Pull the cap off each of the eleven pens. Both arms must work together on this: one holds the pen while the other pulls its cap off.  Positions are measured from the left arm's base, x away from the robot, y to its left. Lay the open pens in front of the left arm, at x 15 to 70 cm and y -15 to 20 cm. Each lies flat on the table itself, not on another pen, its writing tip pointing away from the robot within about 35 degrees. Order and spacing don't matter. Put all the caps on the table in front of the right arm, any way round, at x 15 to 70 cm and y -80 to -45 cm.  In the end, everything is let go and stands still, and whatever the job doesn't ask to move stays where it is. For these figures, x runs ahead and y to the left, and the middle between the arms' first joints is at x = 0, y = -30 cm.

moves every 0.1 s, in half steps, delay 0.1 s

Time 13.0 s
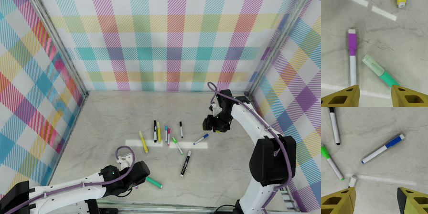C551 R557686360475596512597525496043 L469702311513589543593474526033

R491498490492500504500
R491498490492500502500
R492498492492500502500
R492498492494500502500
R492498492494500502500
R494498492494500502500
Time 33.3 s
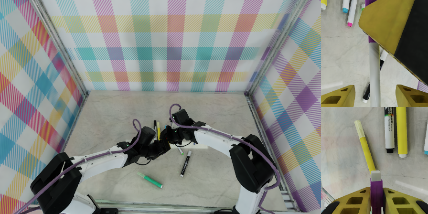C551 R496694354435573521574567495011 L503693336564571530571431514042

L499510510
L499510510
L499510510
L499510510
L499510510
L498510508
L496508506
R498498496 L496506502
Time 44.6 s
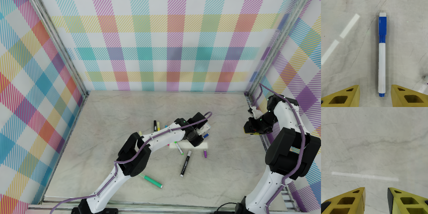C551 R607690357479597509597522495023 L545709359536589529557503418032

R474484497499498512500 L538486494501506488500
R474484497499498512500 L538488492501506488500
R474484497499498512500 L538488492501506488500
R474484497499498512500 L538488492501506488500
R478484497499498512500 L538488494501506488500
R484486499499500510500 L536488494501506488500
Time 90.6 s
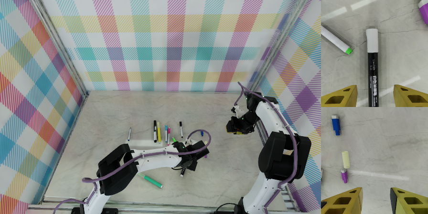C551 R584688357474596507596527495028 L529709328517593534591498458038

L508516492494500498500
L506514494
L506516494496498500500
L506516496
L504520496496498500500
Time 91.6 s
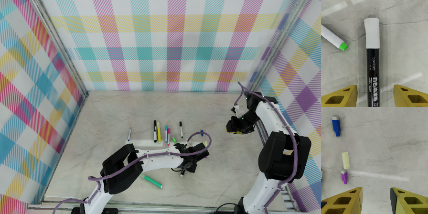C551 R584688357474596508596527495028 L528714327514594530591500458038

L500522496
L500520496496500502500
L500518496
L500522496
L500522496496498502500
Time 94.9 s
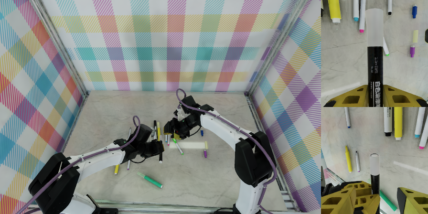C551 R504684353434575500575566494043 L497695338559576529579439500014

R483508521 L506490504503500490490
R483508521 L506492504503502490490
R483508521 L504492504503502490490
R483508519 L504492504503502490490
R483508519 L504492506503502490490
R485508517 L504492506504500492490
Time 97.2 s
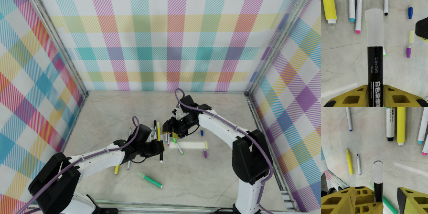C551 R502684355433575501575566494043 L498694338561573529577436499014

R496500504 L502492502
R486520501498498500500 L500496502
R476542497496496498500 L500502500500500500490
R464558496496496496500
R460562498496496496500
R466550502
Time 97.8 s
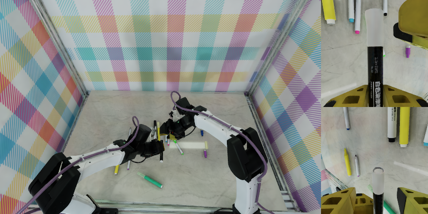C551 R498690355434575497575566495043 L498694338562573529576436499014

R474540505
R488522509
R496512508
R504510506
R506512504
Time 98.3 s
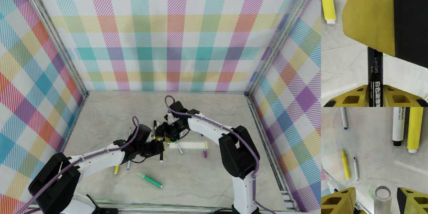C551 R493695355433574496574567496043 L498694338562573529576436499014

R508512502
R508512502500502494500
R508512502500502494500
R508512502500502494500
R508512502500502494500
R508514502500502494500
R508512502500502494500
R508512502500502494500
R508510502500502494500
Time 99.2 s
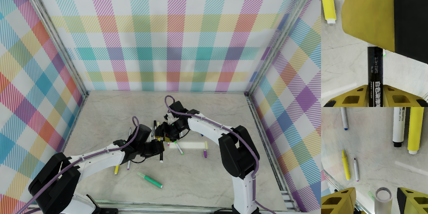C551 R493695355433574496574567496043 L498694338562573529576436499014

R508510502500502494500
R508510502500502494500
R508510502
R508510502
R508508500
R506506500
R504504498
R504504498
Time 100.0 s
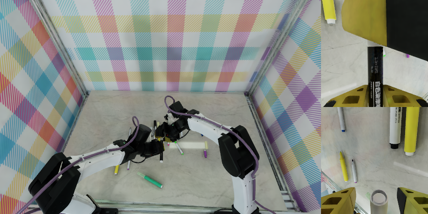C551 R493696355434575497575566496043 L498694338562573529576436499014

R504502498
R504502498
R504502496
R504502498
R504502498498500498460
R504502498498500498460
R504502498498500498479
R502500496498500500488
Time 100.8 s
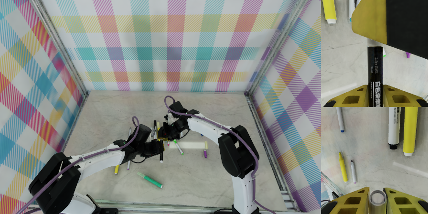C551 R493696355435576498576565496014 L498695338562573529577436499014

R502500496498500500488
R502500496498500500488
R502500496
R502500496
R505496510504502500490 L499504488496504500490
R505494524510504501490 L501512476490506503490
R508488542516508501490 L500520458484510503490
R511482559524510501490 L499528442478514505490
R512474579532514502490 L496536426470518506490
R515464599540518504490 L495542408462522508490
R520454619548522503490 L492550388456526508490
R525446639556526505490 L491556372448528511490
R577452636552522491490 L449552411455526522490
R627458633545520478490 L407550449460524536490
R673464625536518464490 L365546489467518550490
R686480568516506455490 L344528548487506557490
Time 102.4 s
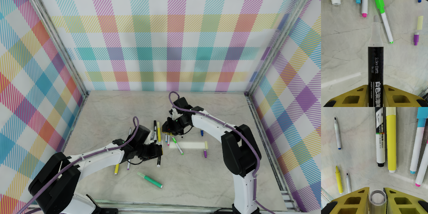C551 R504694368440579512579561497014 L492699334558580517581441500014

R674510503493494448490 L358500578505508552490
R665524471481488447490 L362492583511512552490
R668528467477488445490 L358498584511512553490
R679534470473492445490 L354500586511510555490
R685538470473492443490 L354500586511510557490
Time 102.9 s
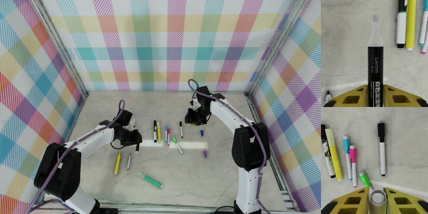C551 R535693376463592514592538495013 L465700354534591523594465502014

R683538468471492443490 L357498590511510557490
R656552466471490447490 L372516579511508553490
R632566467473490451490 L385536568509508550490
R586578469478490465490 L426560536504508538490
R551584473485492477490 L459568526505508526490
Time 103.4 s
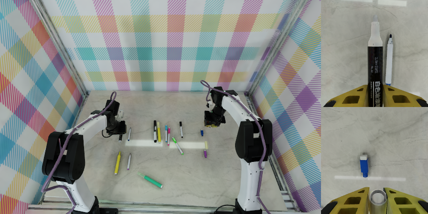C551 R562700375488599504599512492013 L443703370510595530599490500014

R529574476487494485490 L481556515505506516490
R521564485493496490490 L488546505503504512490
R518548493498496492490 L490534505502502508490
R516538493498496494490 L492524504502502508490
R516534491498496494490 L494522500500502508490
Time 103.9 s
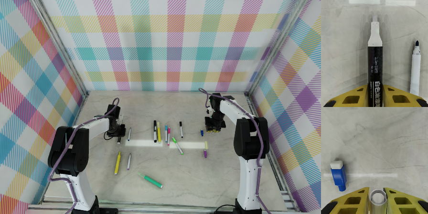C551 R567711373496600497600504494013 L438714373503595532600498498014

R513534489496498494490 L494522496498502508490
R515534485496498494490 L494524494496502506490
R515532485494498494490 L494526492494502506490
R515528483494498494490 L494520492494502506490
R513524485494498494490 L493516490494502506490
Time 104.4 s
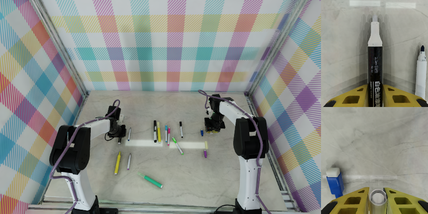C551 R567714373496600499600504494013 L438716374502594533600498498014

R513520483494498494490 L493510490496502506490
R513520483494498494490 L493510488496502506490
R513520483494498494490 L493510488494502506490
R513520483494498494490 L493510488494502506490
R513520483494498494490 L493510488494502506490
R515520481494498494490 L493510488494502506490
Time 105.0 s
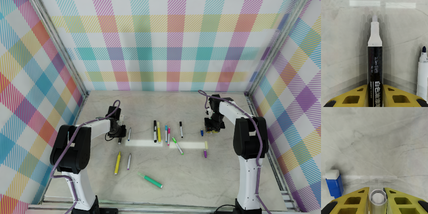C551 R567715374496600499600504494013 L438717374502594534600499498014

R513516483494498496490 L493510488494502506490
R509510489 L493510488494502506490
R508506496 L493510488494502506490
R508504496 L493510488494502506490
R508504496 L493510488494502506490
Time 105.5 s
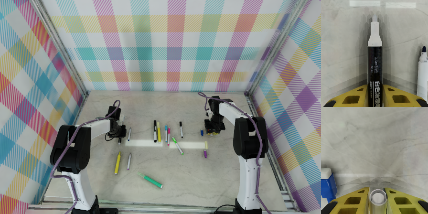C551 R567717372497600497600503495013 L438717374502594534600499497014

R508504496 L495508488494500504490
R508504496 L495508488494500504490
R508504496 L495510488494500504490
R508504496 L495510488494500504490
R508504496 L495510488494500504490
R504504496 L497508488
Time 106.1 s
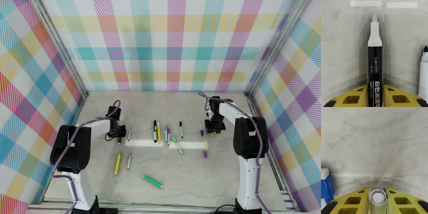C551 R568717372498600497600502495013 L438717374501594534600500497014

L497508488
L497508488
L497508488
L497508488
L497508488
L495508490
R498492502502500500516 L498500492498500500519
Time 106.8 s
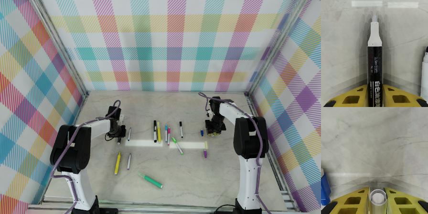C551 R569717371498600496600502495013 L438717374500594534600501497014

R498484506506500500516 L498492496500500500519
R499462510512500499514 L502460506510500497516
R497440516518500501500 L509428516518502493500
R499410518526500501500 L533386514529496488500
R501380518532500502500 L555346515541490484500
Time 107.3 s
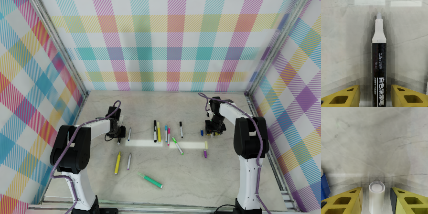C551 R569717371498600497600502495028 L436717374498594533600503498032

R516362493527502519500 L602352503539482480500
R530358464518502533500 L640384489529478476500
R541380438506502544500 L659432468513472477500
R534400416494498546500 L656454462505468476500
R512418417498494538500 L653452470505462476500
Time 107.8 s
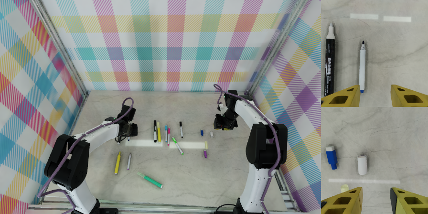C551 R578699368488599508599513492028 L459702368501590545600498501032

R494426422503490528500 L651460474503458478500
R481436445507490520500 L649470470499458480500
R478442469509492514500 L648474462497458480500
R479454487509496512500 L644472460495458482500
R481464487505498510500 L644472458493458484500
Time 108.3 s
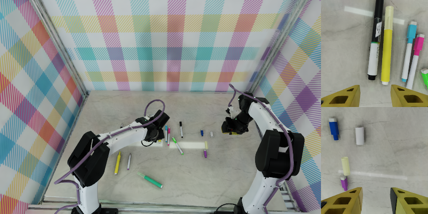C551 R581693359478597506597523494028 L488700361502590543599491514032

R483464487505498510500 L642476456493458486500
R485464487505498510500 L637484449491460490500
R483464487505498510500 L606510450488462497500
R485464489504500508500 L574532456486464505500
R485464489504500508500 L522550469485470513500
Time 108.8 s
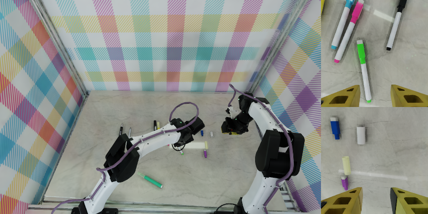C551 R580693359477597506597523495028 L523701353501592539594486532032

R485464489504500508500 L493554480487478515500
R485464489504500508500 L479528487491484511500
R485464489504500508500 L488498495498488502500
R485464489504500508500 L498480502502492498500
R487466491504500508500 L500478504502492496500
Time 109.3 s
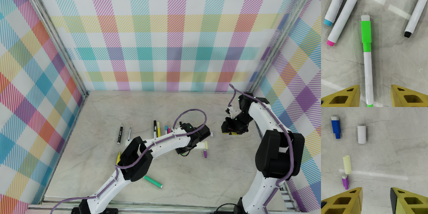C551 R580692359477597506597524495028 L523712349489594532591497541032

R490472495504500506500 L502478502502494496500
R494486496 L502478504502494496500
R498494500 L502478504502494496500
R500496502 L502478504502494496500
R500496502 L504478504502494496500
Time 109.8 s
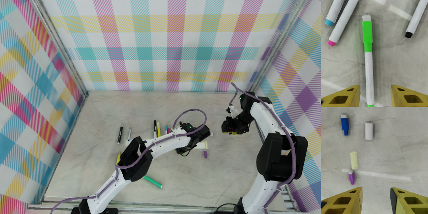C551 R578689357474596507596527495028 L523712349489594532591497541032

R500496502 L504478504502494496500
R500496502 L504478504502494496500
R500496502 L504480504502494496500
R500496502 L502480504502494496500
R500496502 L504480504502494496500
L504480504502494496500
R500496502 L504480504502494496500
R500496502 L504482504502494496500
R500496502 L504482504502494496500
R500498502 L502484504502496496500
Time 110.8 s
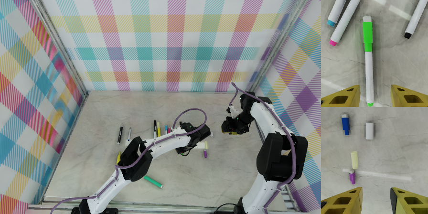C551 R578688357473596507596527495028 L523710349489594532591496542032

L500488502
L500488502
L502488502
L502488502
L502488502
L502488502
L498494500
L496500498500496500500
L494504498
L494508496498496502500
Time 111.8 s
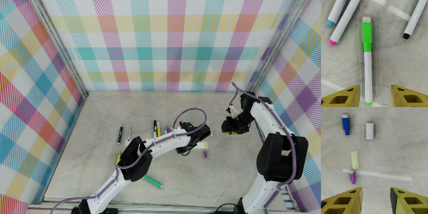C551 R578688357473596508596527495028 L524710349489594532590496543032

L492514496498496504500
L492516496498496504500
L490522497498496506500
L490524497496498506500
L492524494496498506500
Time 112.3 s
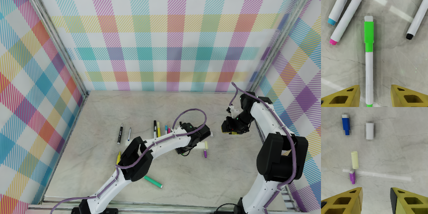C551 R578688357473596508596527495028 L523712349488594532589496545032

L492524494496498506500
L492524494496498506500
L492520496496498506500
L492518496498500506500
L492518496
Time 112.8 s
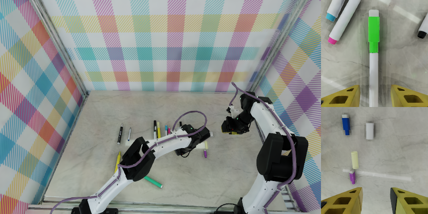C551 R578688357473596508596527495028 L522716348485594530589500545032

L494514498498500504500
L492520496
L492526496496500506500
L492526494496500506500
L492530494496500506500
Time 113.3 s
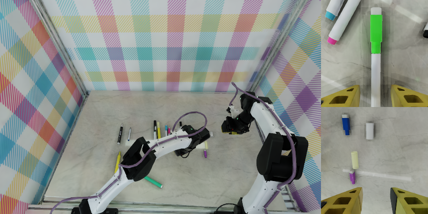C551 R578688357473596508596527495028 L522717348484594529589501545032

L500500500500500500500
hold
L500498500
hold
R500500502500500500515 L500500500500500500469
R500500502500500500515 L500500500500500500469
R500500502500500500508 L500500500500500500487
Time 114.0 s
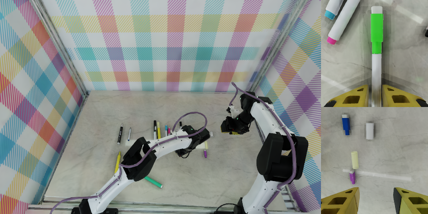C551 R578688357473596508596527495039 L522717348483594529589502545011

L500500500500500500493
L500500500500500500493
L500500500500500500493
R466494502502500506500
R432488502505498512500
R382478500507498522500 L504476502502500496493
R340472497510498532500 L508452506505500490493
R319472492506500538500 L506406506510508471493
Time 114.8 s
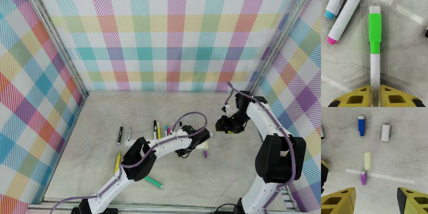C551 R568686358468594509595532499043 L522717348483594529589502545009

R319472492502502540500 L506360506518514453493
R322474495498504542500 L484336495520530429493
R323476493496504542500 L478328497525542407493
R323478493494506542500 L456356496529550400493
R323478493492504542500 L458382498533558400493
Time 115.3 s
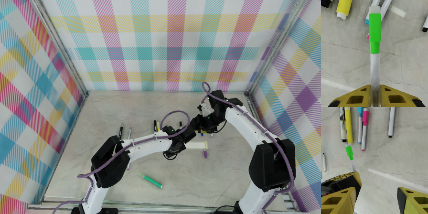C551 R537680356450586510586550505043 L512704342502595532592486537009

R340498497486506537500 L474410495535560410493
R356520502480506531500 L483418491536562418493
R392554510475508517500 L516442499529554436493
R421576514472508507500 L534464502521546451493
R451556517482508503500 L548466507518536463493
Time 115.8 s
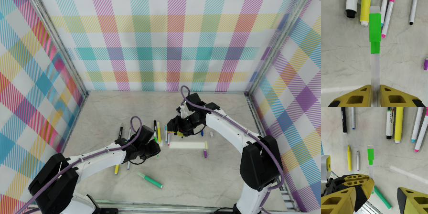C551 R508678353434575505575566503043 L492697338545583533584448516009

R471530516492506504500 L540468504516526471493
R479510513498504504500 L532470506515518477493
R483506511 L526472505513514481493
R482508507 L522472505511512483493
R484510507 L520474505511510483493
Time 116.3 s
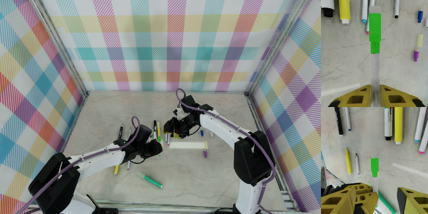C551 R504684355434575501575566496043 L496696338556577530580440505009

R484510507 L520474505511510485493
R484510507 L520474507511510485493
R484510507 L518474507511510485493
R484510507 L518476507509510485493
R484510507 L518474507509510483493
R484510505 L520474507509510483493
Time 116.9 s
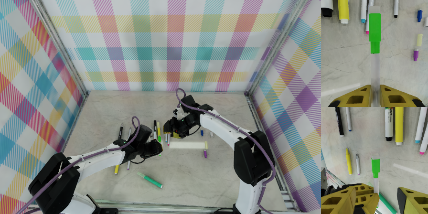C551 R503684355434575502575566496043 L496696338556577530580440504008

R490512503 L518474507509508485493
R494510500 L520474507511508485493
R498506500 L518474507511508485493
R498506500 L518474507511508485493
R498506500 L518474507511508485493
R498506500 L518476507511508485493
R498506500 L518474507511508485493
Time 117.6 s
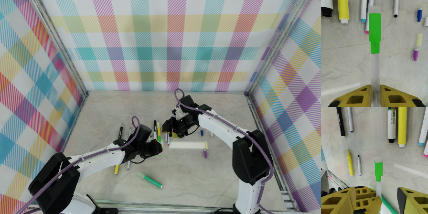C551 R502684356433574502574567495043 L496696338556577530580440504008

R498506500 L518476505509508485493
R498506498 L516478505509508487493
R500506498 L516478505509508487493
R500504498 L514478505509506487493
L514478505509506487493
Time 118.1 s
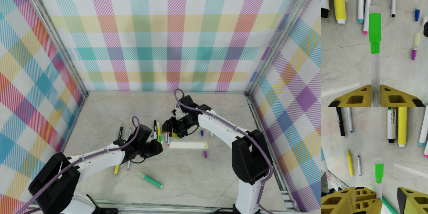C551 R502685356433574502574567495043 L496696338558576530579439503008

L514478505507506488493
R486526497496498498500 L506488502504504494493
R474548495494496496500 L500498500500500500493
R460566494494494494500
R456568496496496496500
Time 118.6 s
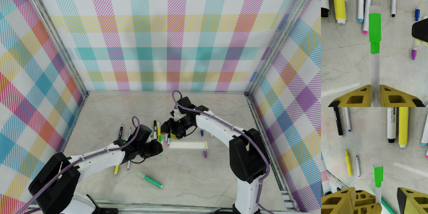C551 R499689355434575499575566495043 L496696338557576529579439503008

R462550504 L504494502
R470536510 L506490504
R485522511 L506490504
R497514510 L506490504
R504510506502504496500 L506490504
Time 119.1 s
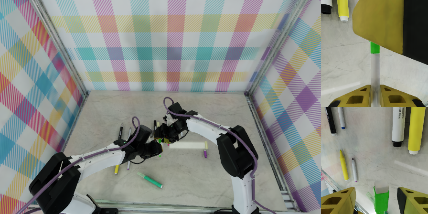C551 R492697354433574496575566496043 L496697338557577529580440503008

R506510504502502494500 L506490504
R508512504500502494500 L506490504
R508512504500502494500 L506490504
R508510504500502494500 L506490504
R508508504500502494500 L506490504
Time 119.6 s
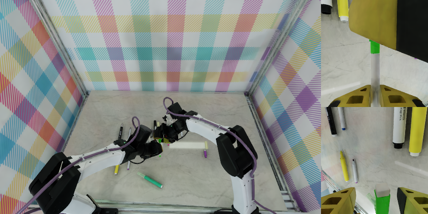C551 R491697355433574496574567496043 L496697338557577529580440503008

R508506504502502494500 L504490504
R508508502500502494500 L504492504
R508510502500502494500 L504492504
R510510501500502494500 L504492504
R510510501500502494500 L502492504
R510510501500502494500 L502492504
R508510502500502494500 L502492504
R508510502500502494500 L502494504
R508510502500502494500 L502492504
R510508501500502494500 L502494504
R508508502500502494500 L502494502
R508508500 L502494502
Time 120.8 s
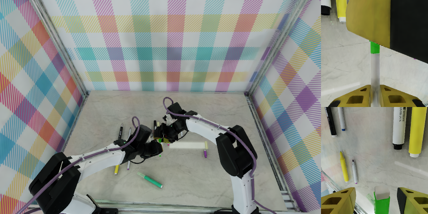C551 R491697355433575496575566496043 L496696338557577529580440503008

R508506500 L502494502
R508506500 L502494502
R508506500 L502494502
R508506500 L502494502
R508506500 L500494502
R506506500 L500496502
R506504498 L500496502
R506504498 L502496500
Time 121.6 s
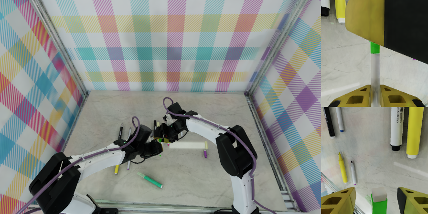C551 R492698355434575497575566496043 L496696338557576529579439503008

R504502498
R504502496
R504502498498502498460
R504502496500500498460
R504502496498500498479
